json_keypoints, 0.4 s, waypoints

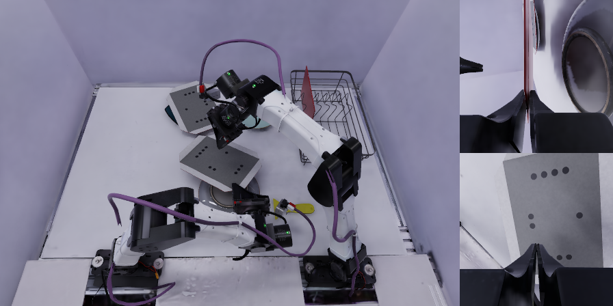R 314 50 186, 9 50 -86, 71 -64 -29, 0. L 208 -4 106, 97 9 -23, -23 -3 -97, 3. Camera -129 14 855, 52 1 -85, 3 -100 1
{"right": {"points": [302.7, -9.6, 289.6, 306.8, 56.7, 189.1, 321.1, 44.0, 183.3]}, "left": {"points": [91.5, -15.8, 133.7, 205.2, -4.8, 95.3, 210.4, -4.0, 117.6]}}

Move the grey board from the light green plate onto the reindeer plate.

{"right": {"points": [303.9, -8.9, 287.7, 308.2, 57.2, 187.1, 322.4, 44.4, 181.3]}, "left": {"points": [93.2, -13.9, 137.3, 209.2, -0.9, 107.7, 212.5, -0.7, 127.4]}}
